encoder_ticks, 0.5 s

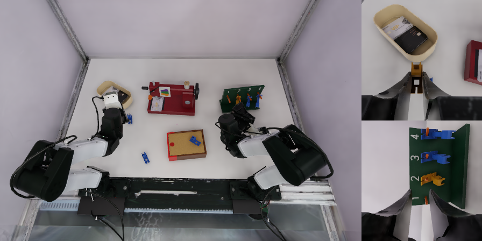R joints 32 85 17 40 67 105, 329 -268 120, 78 -60 -16, -24 -6 -97, 24. L joints -18 73 15 38 -28 -11, 329 278 98, 93 20 -30, 22 -98 2, 14. Camera -147 -22 874, 48 2 -88, 2 -100 -1
2410,3017,2240,2501,2812,3246,24,1844,2883,2218,2485,1724,1925,14

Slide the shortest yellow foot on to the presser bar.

2410,3017,2240,2501,2812,3246,23,1669,2960,2266,2459,1645,1873,0
